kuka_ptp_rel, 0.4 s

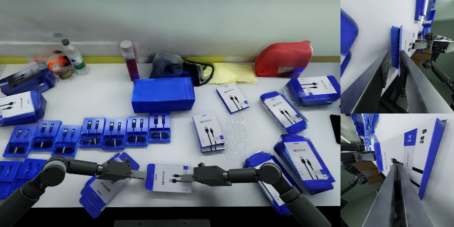R joints 125 -71 45 69 -90 59 17, 372 -106 37, 5 84 -54, -3 -54 -84, 0. L joints -110 -78 134 -92 -70 61 -31, 384 63 39, -4 -85 -52, -3 -52 85, 15. Camera 259 -46 800, 47 0 -89, -1 -100 0

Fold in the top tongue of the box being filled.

L: PTP_REL {A1 -0.57, A2 0.75, A3 0.12, A4 -2.28, A5 0.44, A6 0.77, A7 -2.08}
L: GRIP(0.0)
